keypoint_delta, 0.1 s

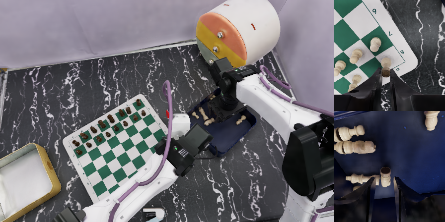R 176 711 290, 15 99 9, 47 1 -88, 28. L 32 705 141, -1 92 39, 100 0 2, 12. Camera 754, 0 92 40, 100 0 0

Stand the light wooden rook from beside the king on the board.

R500516502498500500498501500 L504502501494498502518499503
